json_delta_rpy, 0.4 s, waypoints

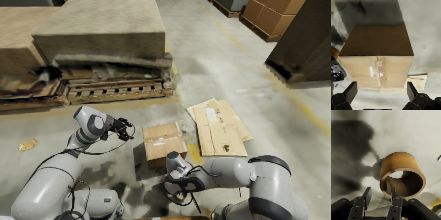R 102 -50 79, -41 -15 -90, 33 -94 1, 40. L 395 268 351, 18 -59 -79, 96 29 0, 88. Camera -51 47 1158, 63 1 -78, 6 -100 3

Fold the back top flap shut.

{"right": {"position": {"x": 30.2, "y": -51.1, "z": 85.1}, "rotation": {"roll": 0.2, "pitch": 0.4, "yaw": 0.2}, "grip": 0.92}, "left": {"position": {"x": 0.0, "y": 0.1, "z": -0.1}}}
